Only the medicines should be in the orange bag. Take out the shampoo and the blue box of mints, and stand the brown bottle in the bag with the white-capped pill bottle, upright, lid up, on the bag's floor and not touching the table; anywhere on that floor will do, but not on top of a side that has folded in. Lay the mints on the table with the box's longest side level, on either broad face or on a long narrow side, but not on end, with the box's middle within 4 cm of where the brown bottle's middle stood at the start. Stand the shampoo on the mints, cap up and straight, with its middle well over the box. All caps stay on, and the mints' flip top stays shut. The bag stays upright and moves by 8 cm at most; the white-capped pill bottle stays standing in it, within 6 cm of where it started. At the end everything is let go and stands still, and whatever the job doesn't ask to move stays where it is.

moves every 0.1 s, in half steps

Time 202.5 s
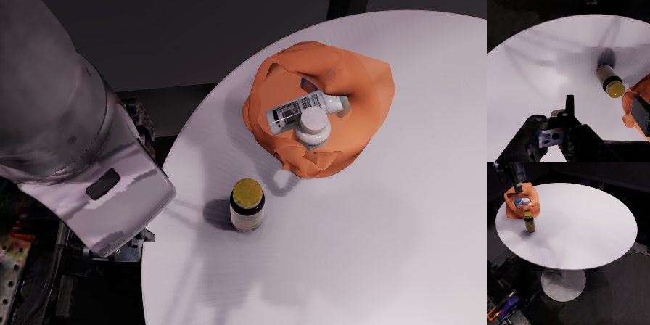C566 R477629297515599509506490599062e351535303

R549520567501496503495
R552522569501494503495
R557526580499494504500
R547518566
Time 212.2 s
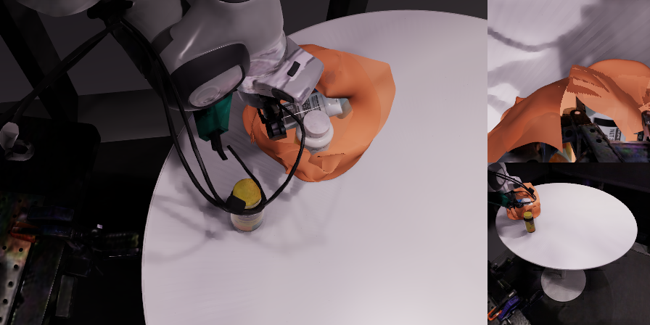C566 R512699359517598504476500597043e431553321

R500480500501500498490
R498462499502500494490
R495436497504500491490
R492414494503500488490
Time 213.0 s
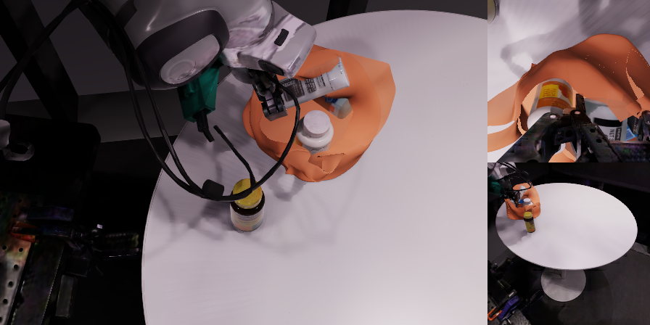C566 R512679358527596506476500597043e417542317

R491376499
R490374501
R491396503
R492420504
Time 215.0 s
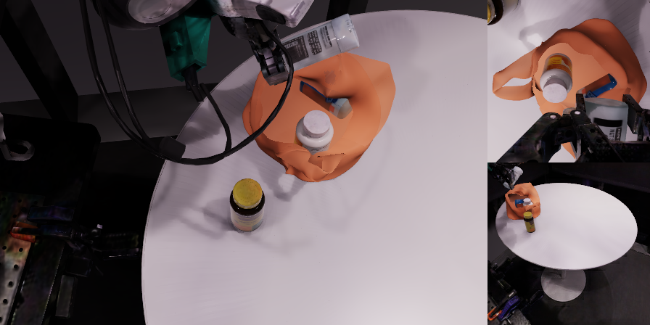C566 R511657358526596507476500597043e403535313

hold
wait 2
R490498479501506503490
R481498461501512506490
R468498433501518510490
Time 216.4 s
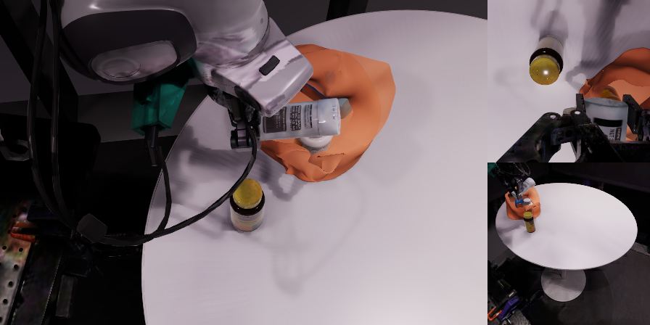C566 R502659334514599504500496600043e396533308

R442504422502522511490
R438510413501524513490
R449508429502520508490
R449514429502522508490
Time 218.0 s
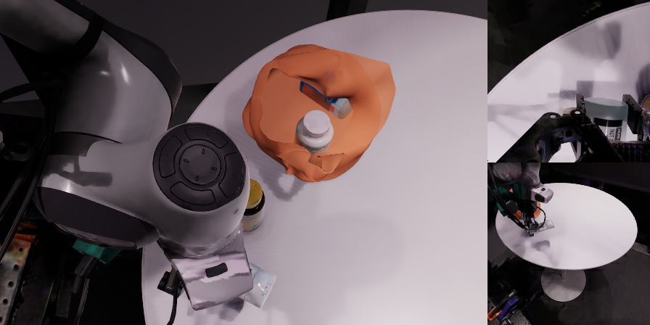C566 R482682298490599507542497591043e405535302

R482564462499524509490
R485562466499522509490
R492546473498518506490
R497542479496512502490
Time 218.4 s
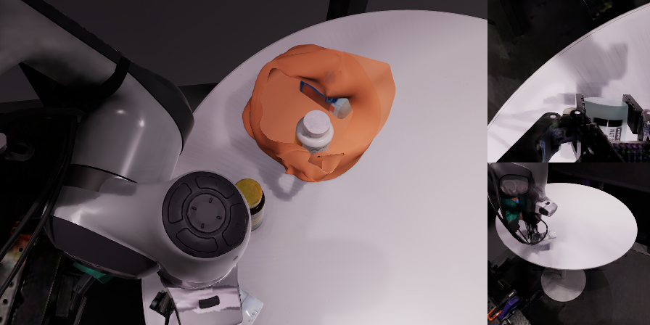C566 R480690294486599509549499587043e412537301

R501538484497510501490
R501536488496508499490
R499534490497506498490
R499530490
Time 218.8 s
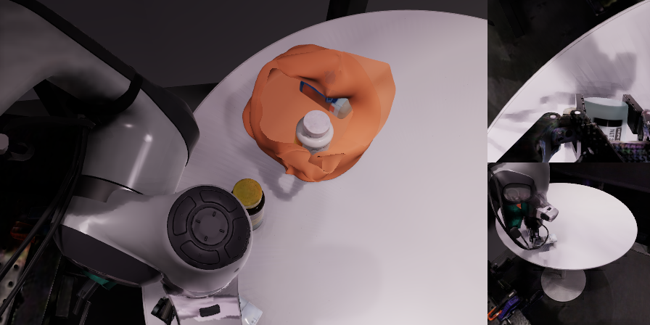C566 R480694293486599509551500586043e416539301

R498524492
R499520494
R501520496
R501522496
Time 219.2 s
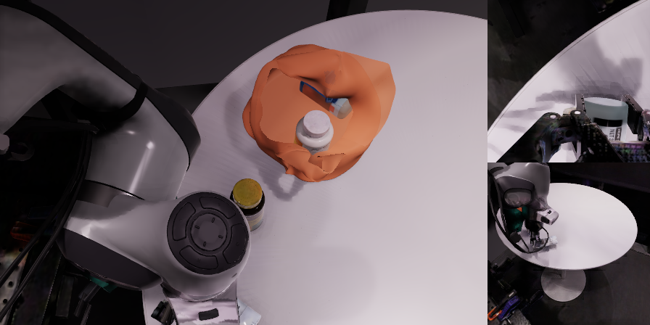C566 R480697292486599509552500585043e418540301

R501520496
R499516497
R499512497
R499506497
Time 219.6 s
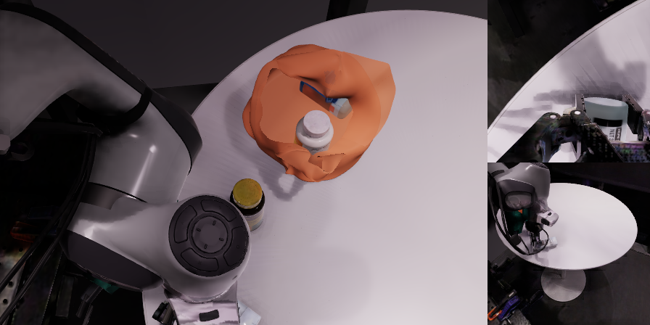C566 R479699292486599509552500585043e420541301

R499504497
R499504497
R499504497
R497504498
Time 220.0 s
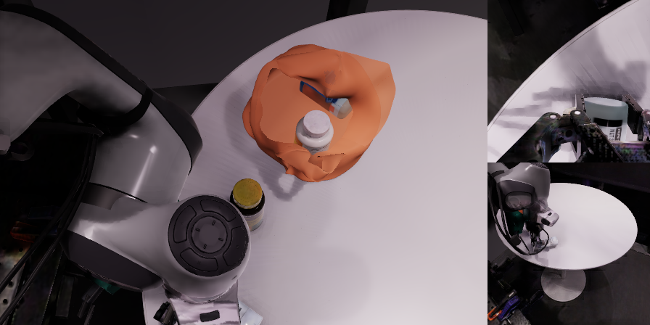C566 R480699292487599508552500585043e420541301

R496502499
R496502499
R496500499
R496498499
R496498499
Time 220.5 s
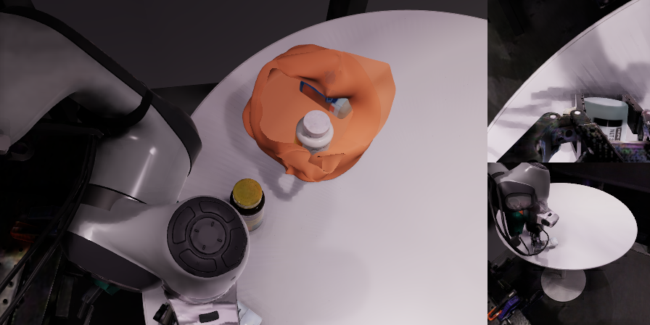C566 R480700292487599508552500585043e420542301

R497498501
hold
hold
hold
R499496502500500500521
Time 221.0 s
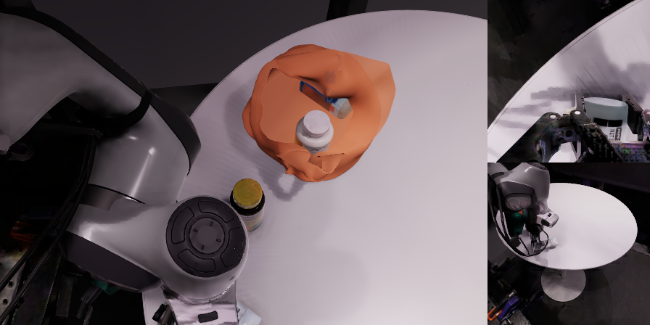C566 R480700292487599508552500585043e420542301

R500496500500500500521
R500496500500500500521
R500496500500500500514
hold
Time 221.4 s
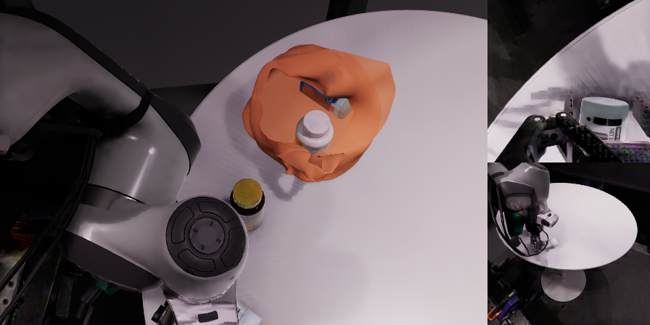C566 R480700292487599508552500585064e420542301

hold
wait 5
R496500499
R494480501
R496460502
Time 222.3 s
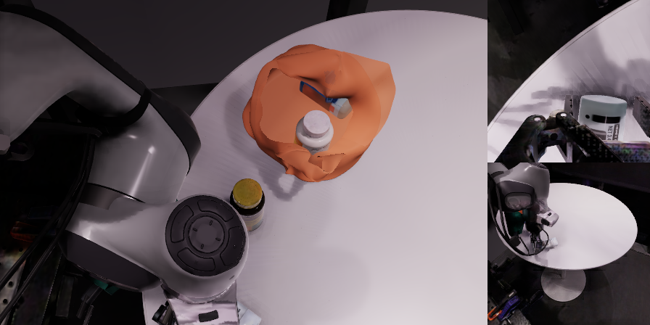C566 R480699292488599508552500585064e419541301

R502428508500490500500
R505402513498480496500
R513384521496466492500
R515378527494456491500
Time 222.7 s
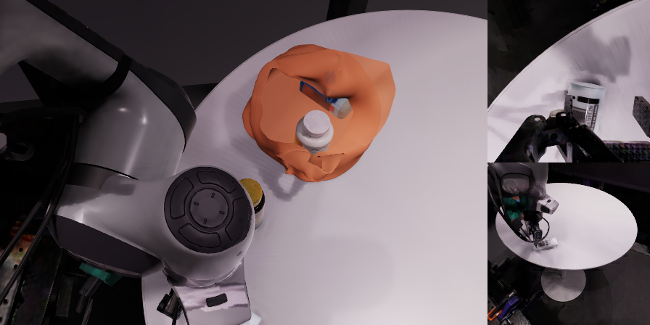C566 R483686294489599508544498590064e410537301

R519388539495450489500
R526400547495448489500
R535428555494450491500
R543448561493454493500
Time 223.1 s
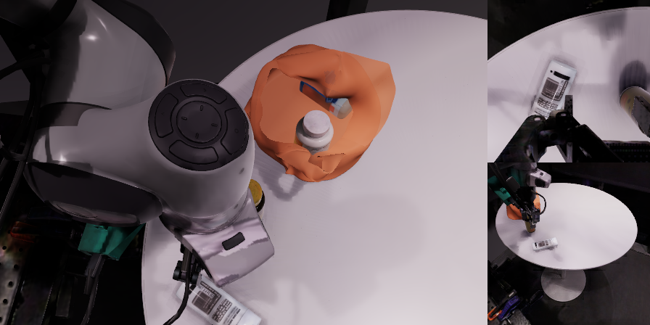C566 R487670302495600505520496598064e397533303

R545468555492462494500
R551484554493468496500
R551494546492472497500
R548502540494476498500
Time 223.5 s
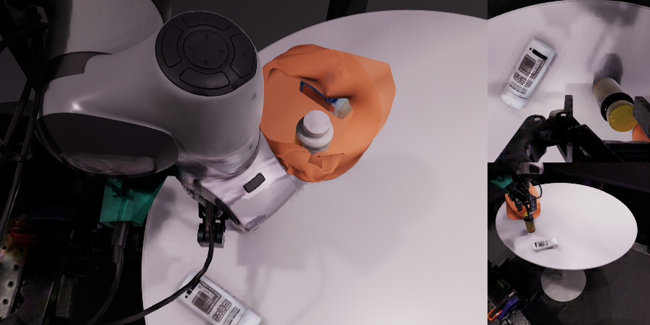C566 R492666311499600503505497600064e396532304

R547508534493480500500
R544514527494484501500
R540518520494486501500
R538518516494488501500
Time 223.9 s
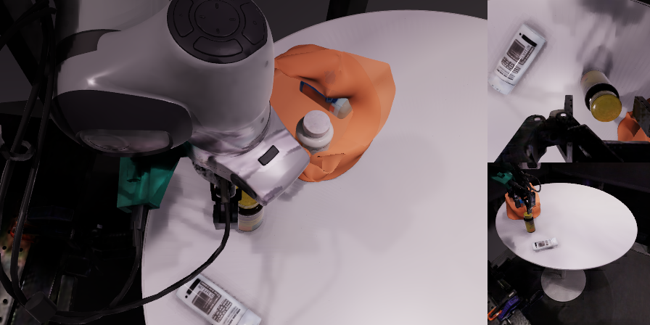C566 R495665315500600503499497600064e397533305

R536518515494490501500
R538518516494490501500
R537518517494490501500
R537518517494490501500
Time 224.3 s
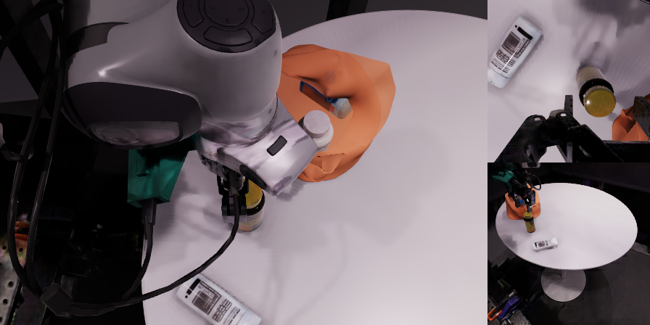C566 R497665317500600502495498600064e399533306

R534518513494490501500
R530518508494492501500
R528518505494494501500
R525518502494496501500
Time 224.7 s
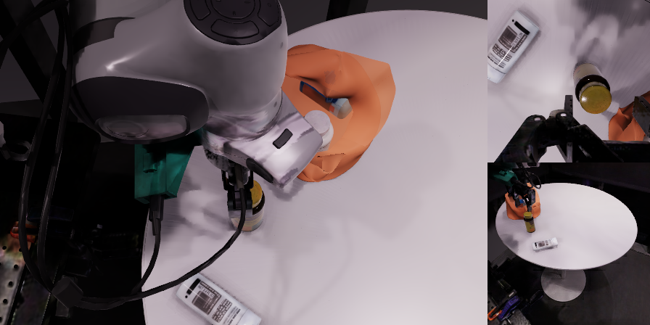C566 R498665319501600502493498600064e400533306

R525516502494496501500
R525516502494496501500
R522516503
R516514501
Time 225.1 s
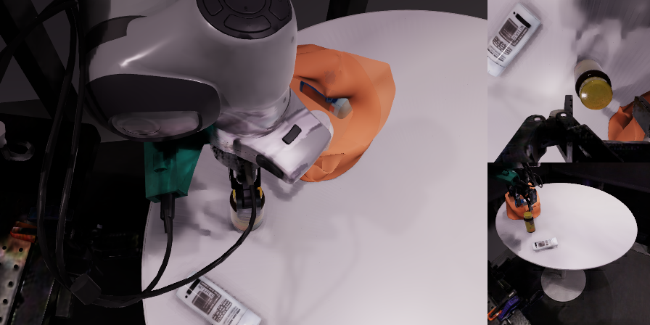C566 R500666319500600501490499600064e402534307

R510510499
R504502498
R499496497
R497494498
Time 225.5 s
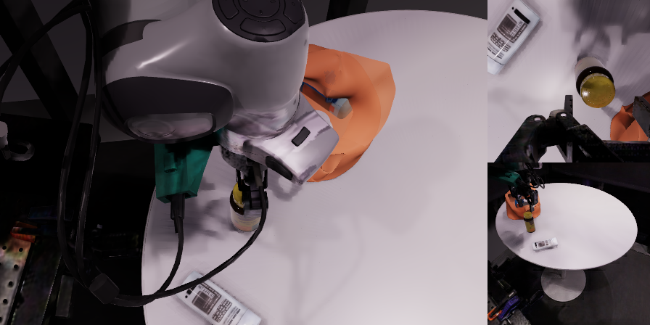C566 R501668319500600500491500600064e405535307

R494494498
R494494498
R494494498
R494494498
R494494498
R493494500
R493496500
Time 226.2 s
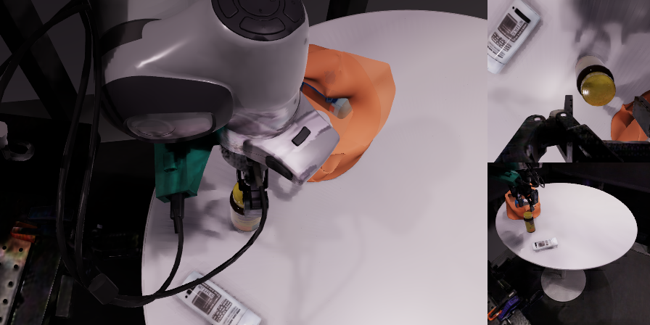C566 R502668319500600500491500600064e405535307

R493498500
R493500500
R496500499
hold
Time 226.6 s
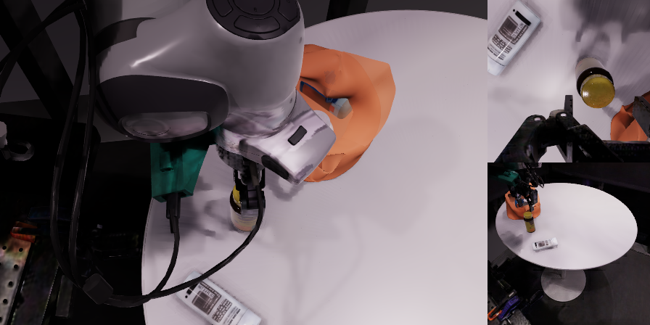C566 R501667319500600500491500600064e404535307

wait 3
R500516500
R502530501
R502532501
R504538501
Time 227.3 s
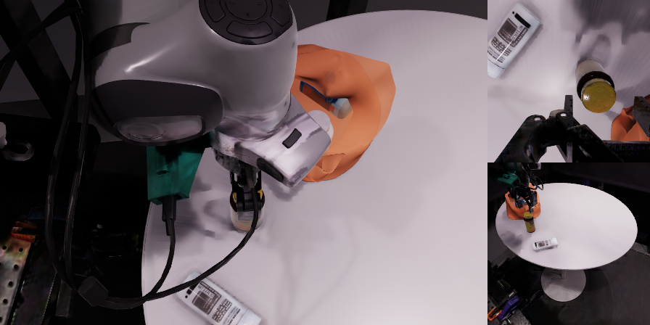C566 R500669319501600500491500600064e404535307

R508540503
R511542502
R511540502
R511538502
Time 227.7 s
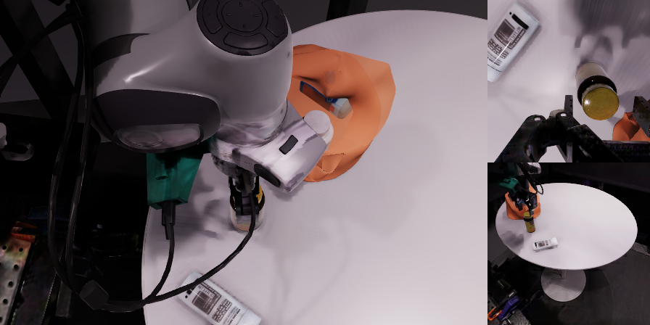C566 R499672319501600500491500600064e406535307

R511538502
R511536502
R511534502
R511528502
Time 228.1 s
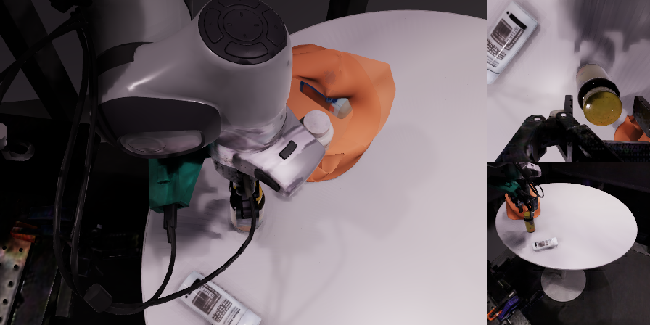C566 R499675318501600500491500600064e408536307

R511524502
R511520502
R511518502
R511518502
R511518502
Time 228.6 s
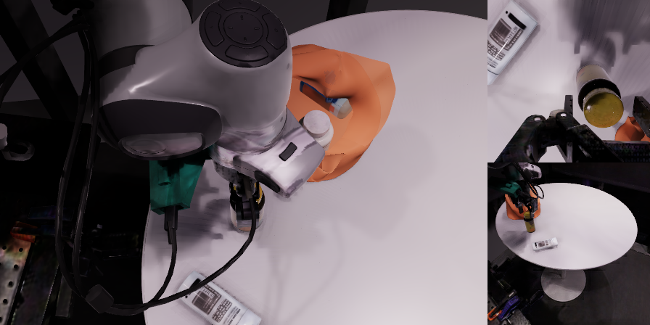C566 R500676318501600500491500600064e409536307

R511516502
R511512502
R511506502
R509500504
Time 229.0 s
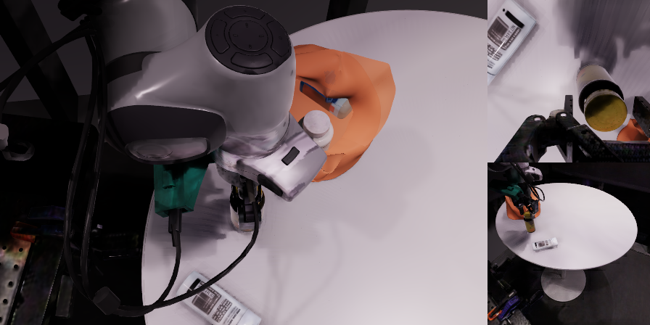C566 R500678319500600500491500600064e411537308

R505496503
R501496503
R497496501
R496498499
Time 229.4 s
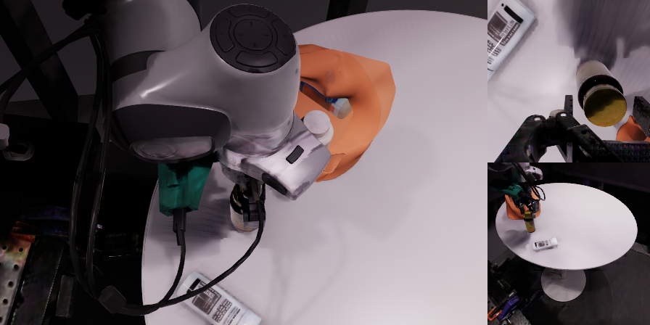C566 R501678319501600500491500600064e411538308

R496498499
R496498499
R496498499
R496498499
R496498499
R496498499
R497496501
R497496501
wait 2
R499496502500500500460
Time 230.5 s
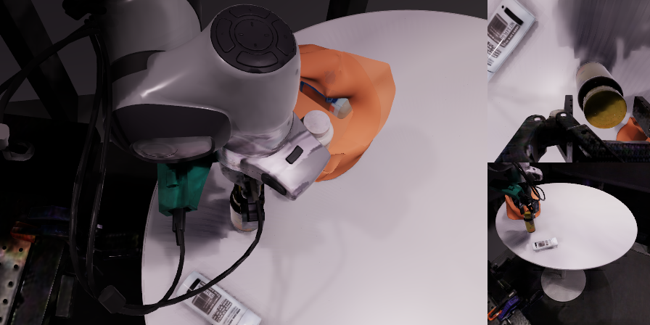C566 R501678319500600500491500600063e411538308

R500496500500500500460
R500496500500500500460
R500496500500500500460
R498496499500500500460
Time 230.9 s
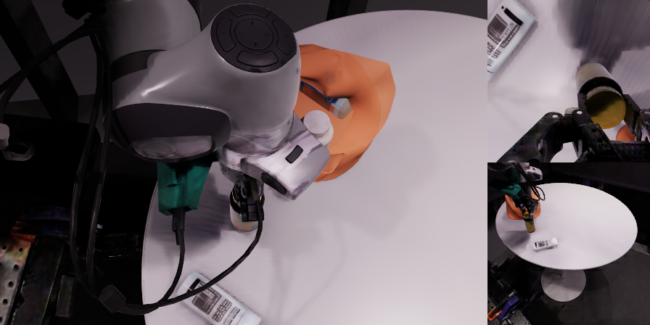C566 R501678319500600500491500600040e411537308

R500496500500500500460
R500496500501500498460
hold
hold
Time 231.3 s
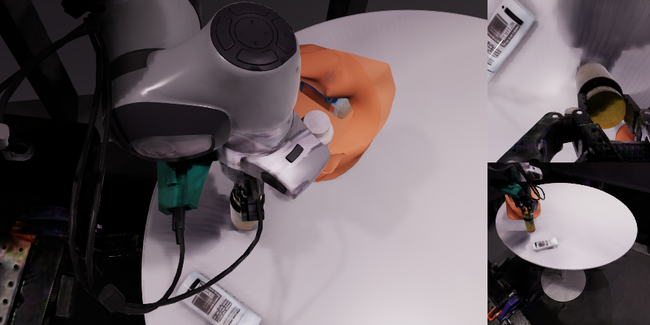C566 R501677319500600500491500600040e411537308

hold
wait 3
R498482499
R498460499
R500422507
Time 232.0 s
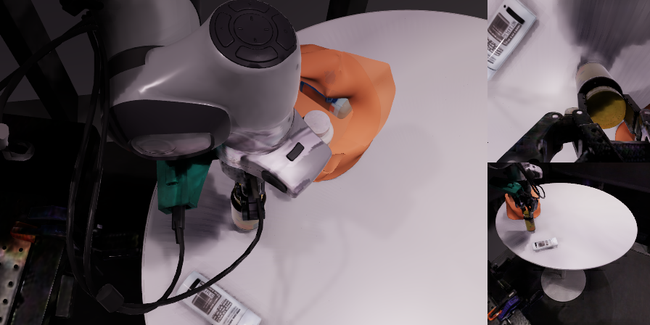C566 R501675319500600500491500600040e409536308

R501388513
R508360527
R514346536
R524354557
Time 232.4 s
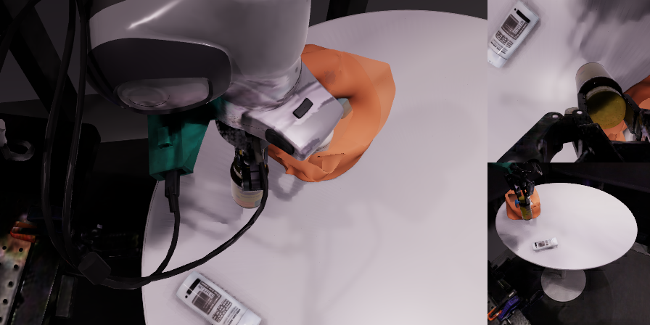C566 R502656322500600500491500600040e399533307

R530366573
R538406586
R544440592
R548468593
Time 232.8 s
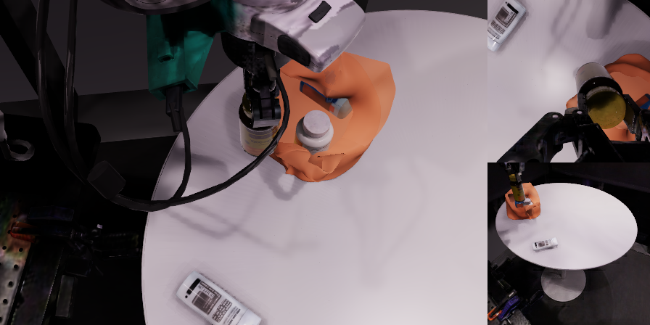C566 R505638333502600500491500600040e393532307

R542490570
R546504565
R546514560
R546516560
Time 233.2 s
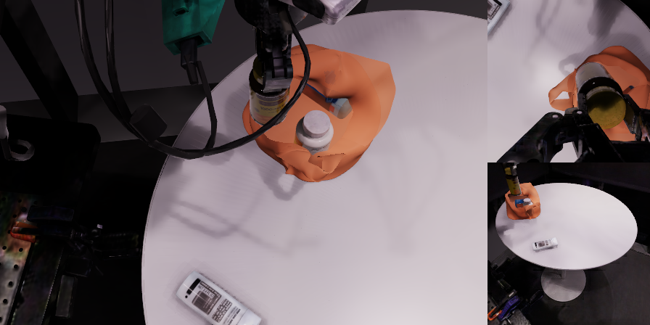C566 R508636342502600501491500600040e397533309

R544514556
R540512551
R536512539
R532512531
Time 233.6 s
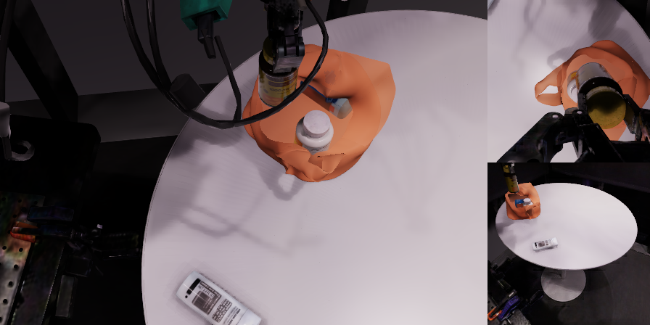C566 R510636348502600501491499600040e401534311

R530512527
R528512526
R530514527
R530514527
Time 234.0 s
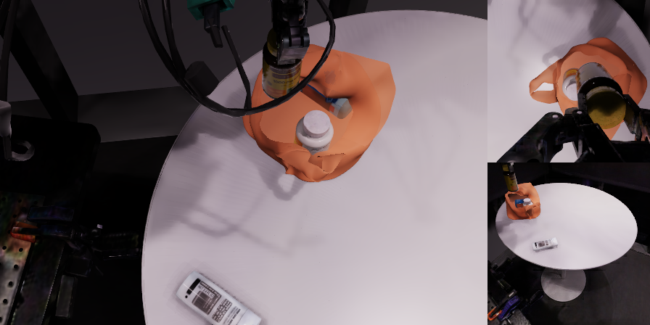C566 R512636351501600502491499600040e403535311

R528514526
R525516520
R524516514
R522514510
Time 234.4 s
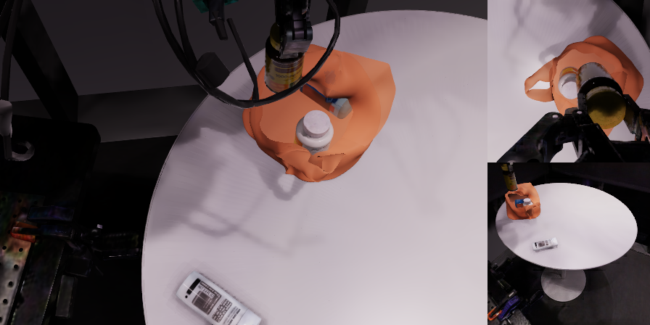C566 R512636353501600502491498600040e404535312

R522514507
R522514507
R522514507
R520514506
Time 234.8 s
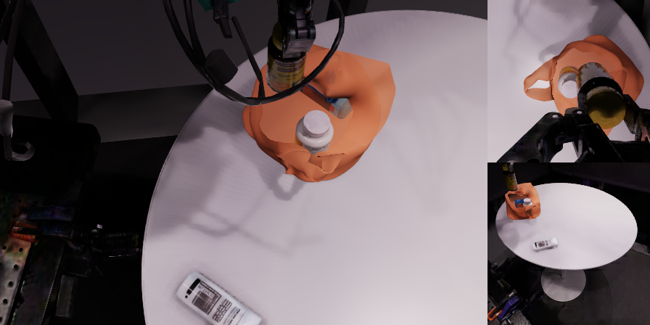C566 R513637354501600501491499600040e405536312

R515510503
R509506501
R504500498
R498496496
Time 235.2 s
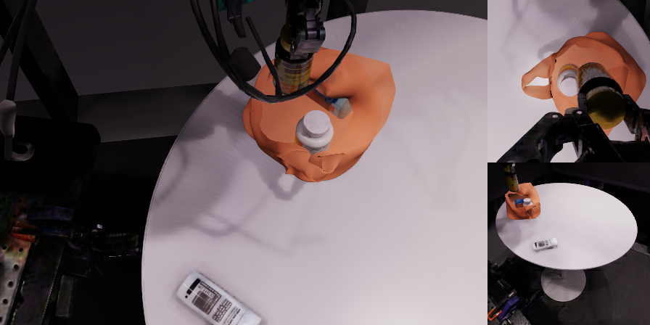C566 R515639354500600500491500600040e408537313

R495494497
R495494497
R494496498
R494496498
R494496498
R494496498
R495496497
R495498497
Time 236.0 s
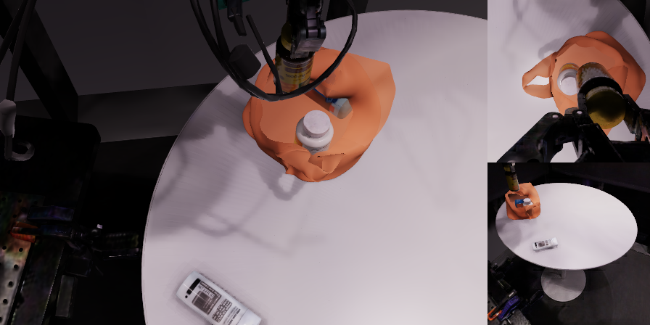C566 R516638354500600500491500600040e408537313

R495500497
R495502497
R495502497
R497502498
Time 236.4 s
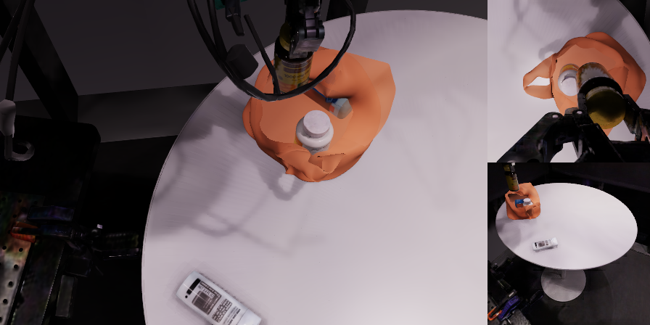C566 R515638354500600500491500600040e408537313

hold
hold
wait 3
R501518503
R498536503
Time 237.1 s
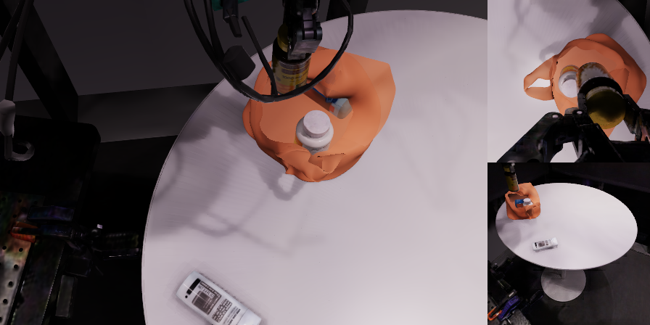C566 R514638354500600500491500600040e407537313

R497564505
R497586508
R502574508
R505582511
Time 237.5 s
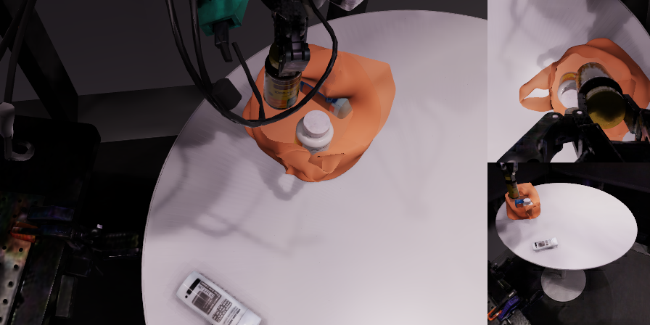C566 R512647353500600500491500600040e409537313

R509588511
R509596511
R509602508
R509580508
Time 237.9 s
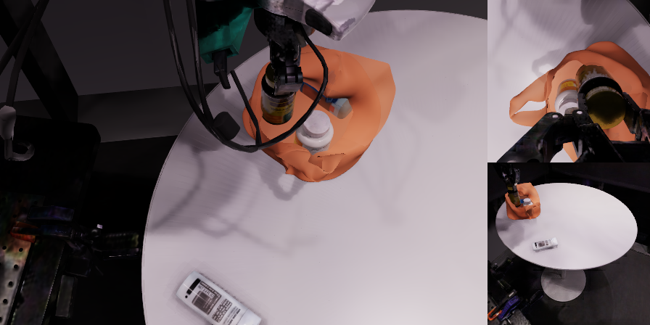C566 R512659354500600500491500600040e412539315

R510572507
R510562507
R510558507
R510548507
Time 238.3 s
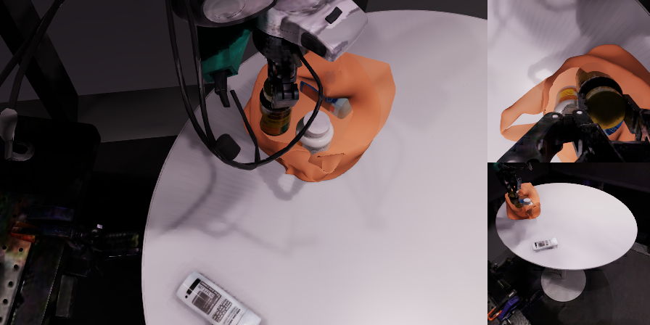C566 R511667353500600500491500600040e416541315

R510544507
R512540508
R512538508
R510538507
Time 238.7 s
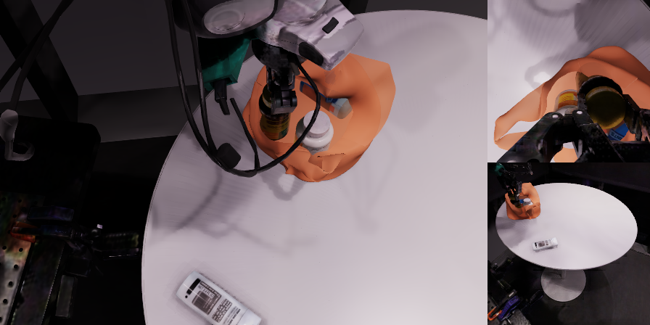C566 R511671354500600500490500600040e418542316

R511536505
R511534505
R511534505
R513534506
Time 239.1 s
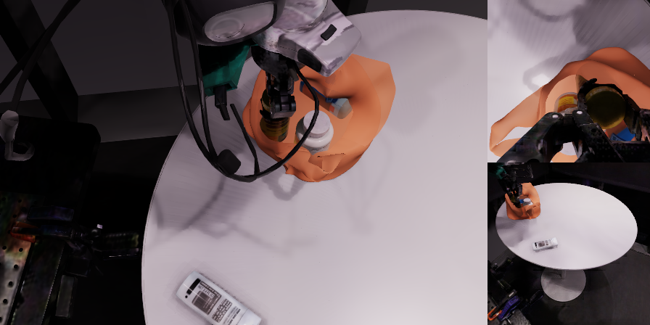C566 R511674354500600500490500600040e419543316

R513528506
R511524505
R511520505
R511516505
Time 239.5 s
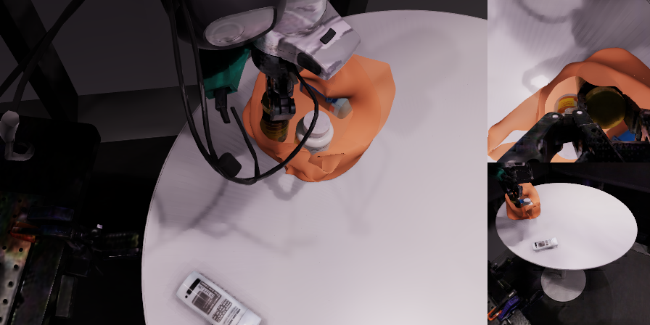C566 R511675354500600500491500600040e420543317

R511516505
R510516507
R510514507
R508512506
R509506504
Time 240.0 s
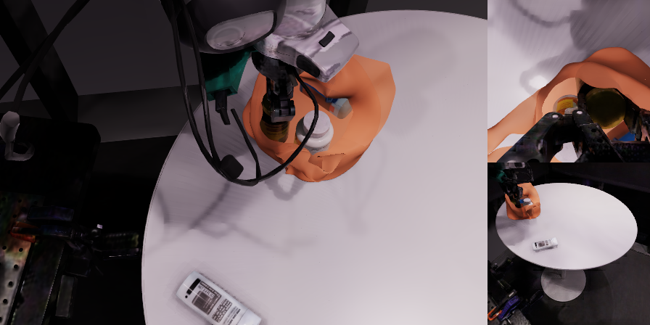C566 R511677354500600500491500600040e421544317

R509500504
R508496503
R503498499
hold
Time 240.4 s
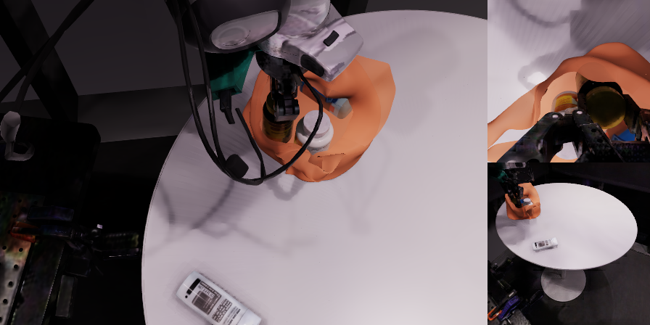C566 R513677354501600500491500600040e422545317

hold
hold
hold
hold
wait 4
